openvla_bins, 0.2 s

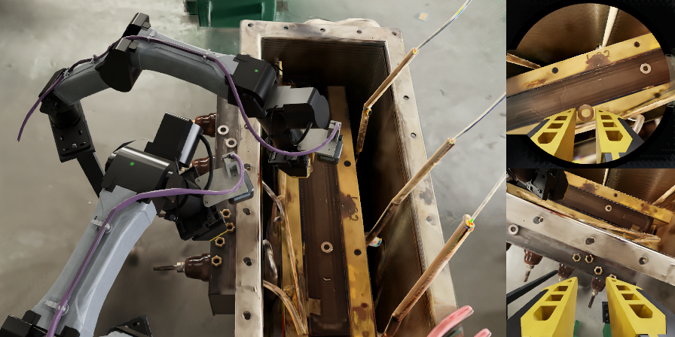R -65 79 889, 41 32 86, 36 80 -47, 33. L 108 -6 1063, 45 56 70, -29 83 -47, 22. Camera 1702, 0 -51 -86

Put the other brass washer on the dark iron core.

126 131 133 128 127 127 90 131 134 137 128 127 129 0
